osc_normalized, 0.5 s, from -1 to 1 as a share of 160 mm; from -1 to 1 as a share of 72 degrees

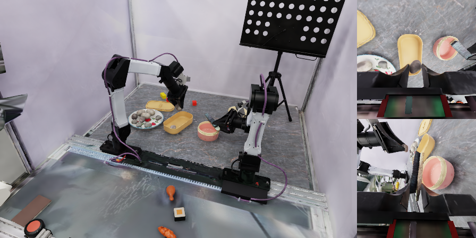R 246 -119 104, 30 94 -18, 33 -28 -90, 32. L 310 99 136, 40 -33 -85, -32 -92 20, 35. Camera -778 -256 817, 79 26 -56, 32 -95 0

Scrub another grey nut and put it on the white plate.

[0.000, 0.000, 0.000, 0.000, 0.000, 0.000, 1.00, -0.044, -0.659, 0.299, -0.161, -0.329, 0.205, 1.00]
